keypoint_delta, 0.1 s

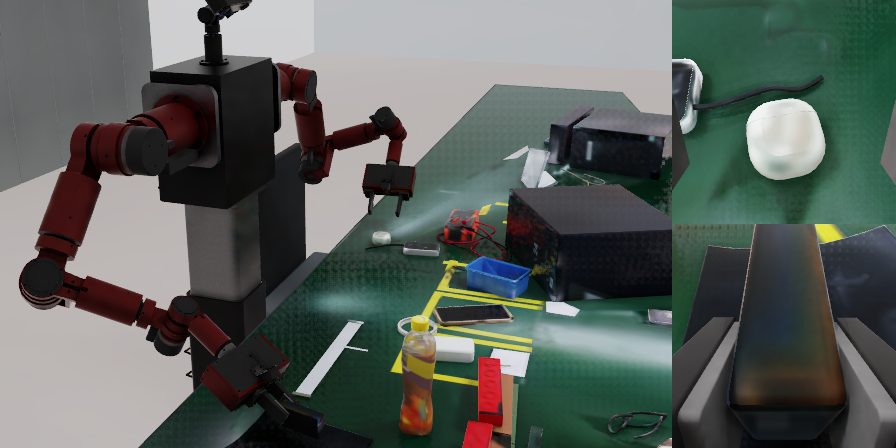R -91 815 1249, 72 50 -48, -55 0 -83, 24. L 141 771 2233, -18 64 -74, -97 0 24, 72. Camera 866, 0 34 94, 100 0 0

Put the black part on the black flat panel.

R500515496485500480511501520 L500500500495500501504500499
